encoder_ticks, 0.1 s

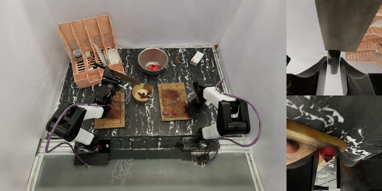R joints 2 80 39 -49 -1 62, 178 -267 32, -1 1 -100, -86 -51 1, 29. L joints -26 83 21 64 -17 109, 377 209 227, 99 -16 4, 9 31 -95, 22. Camera -203 23 971, 48 -1 -88, -4 -100 -1
2075,2960,2492,1485,2034,2748,29,1748,2996,2287,2781,1854,3287,22

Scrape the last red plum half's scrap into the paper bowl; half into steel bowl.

2073,2960,2492,1485,2034,2748,24,1748,2996,2287,2781,1854,3287,0
